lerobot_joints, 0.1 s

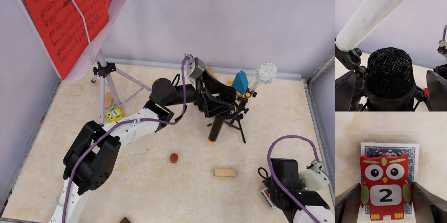R joints 4 70 32 -29 34 53, 234 -361 44, 34 -53 -77, -83 -56 2, 54. L joints -32 136 100 60 49 -35, 445 -141 258, 10 -96 27, -96 -2 28, 77. Camera 69 0 797, 49 5 -87, 11 -99 0
{"right_j1.pos": 4.2, "right_j2.pos": 69.7, "right_j3.pos": 31.6, "right_j4.pos": -29.2, "right_j5.pos": 34.5, "right_j6.pos": 53.1, "right_grip.pos": 63, "left_j1.pos": -32.1, "left_j2.pos": 135.7, "left_j3.pos": 100.4, "left_j4.pos": 59.9, "left_j5.pos": 49.3, "left_j6.pos": -35.1, "left_grip.pos": 89}

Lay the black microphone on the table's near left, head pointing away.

{"right_j1.pos": 4.2, "right_j2.pos": 69.7, "right_j3.pos": 31.6, "right_j4.pos": -29.2, "right_j5.pos": 34.5, "right_j6.pos": 53.1, "right_grip.pos": 46, "left_j1.pos": -32.0, "left_j2.pos": 135.6, "left_j3.pos": 100.4, "left_j4.pos": 60.3, "left_j5.pos": 49.2, "left_j6.pos": -35.2, "left_grip.pos": 88}
